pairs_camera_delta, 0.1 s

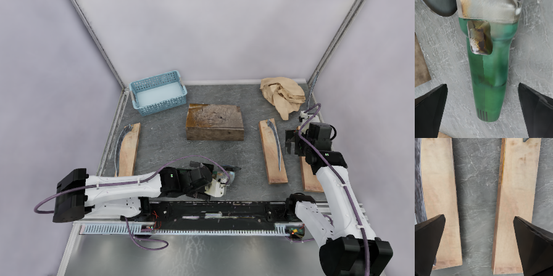R 385 33 784, 19 -27 95, 98 -2 -20, 86. L -33 163 792, 43 6 90, -11 99 -1, 86. Camera 855, -3 -49 -87

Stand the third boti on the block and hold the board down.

R: position x=+26 y=-39 z=+11 rotation rx=+5.6 ry=+3.1 rz=-2.8 grip=+1 | L: position x=+0 y=+0 z=+0 rotation rx=+0.0 ry=+0.1 rz=+0.0 grip=-1
